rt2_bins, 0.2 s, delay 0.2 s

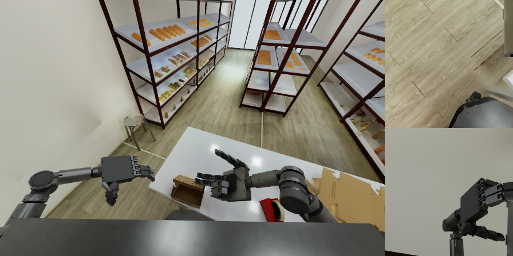R 320 -78 292, 25 82 51, 55 -55 62, 162, tips -101 4 163, -213 -171 119, -192 -197 120, -52 -80 42, -34 -101 43. L 267 348 160, -21 37 -91, 90 -28 -32, 168, tips -105 4 160, -203 185 111, -181 210 110, -47 84 40, -29 104 41. Base. Camera 33 -2 817, 72 1 -70, 1 -100 0

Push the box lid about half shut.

0 127 128 127 128 128 128 1 128 128 128 128 128 128 128 128 128 128 128 128 128 128 128 128 128 128 128 128 128 0 128 128 128 128 128 128 128 128 128 128 128 128 128 128 128 128 128 128
